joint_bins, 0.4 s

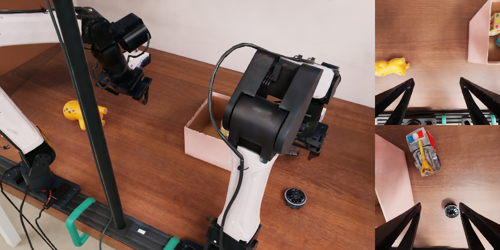R joints -9 96 68 -52 -3 -5, 336 -292 106, 20 2 -98, -6 -100 -3, 69. L joints -29 75 63 -59 -10 -27, 260 140 173, 35 0 -94, 0 -100 0, 85. Camera -318 -332 717, 66 35 -66, 46 -89 0

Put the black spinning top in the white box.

117 103 96 135 131 133 179 128 128 128 128 128 128 217
